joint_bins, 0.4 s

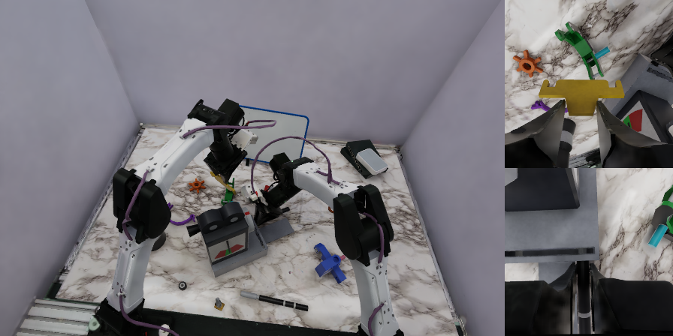R joints 29 131 102 -59 -51 -88, 329 3 51, -37 68 -64, 88 47 -1, 15. L joints -24 126 128 -76 5 12, 411 122 162, 22 -17 -96, -60 -80 0, 37. Camera -77 5 810, 63 4 -78, 9 -100 3

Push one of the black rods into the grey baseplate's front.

123 129 133 119 128 121 91 128 128 128 128 128 128 60
